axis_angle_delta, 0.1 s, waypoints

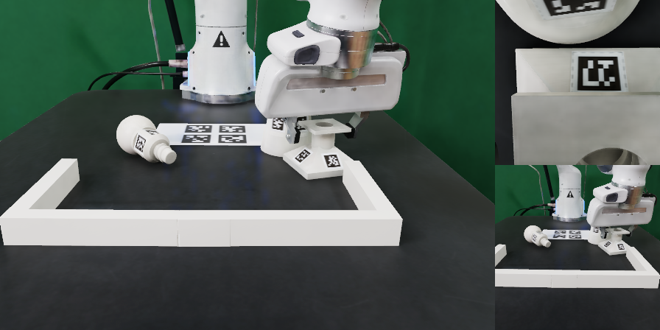R 442 131 53, -21 -4 -98, -23 97 1, 73. Camera 1078 -28 240, -93 8 -35, 8 100 2

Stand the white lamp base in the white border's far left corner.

position: -0.1 0.3 0.6; rotation: -0.56 0.43 0.71 0.1; gripper: 2.8
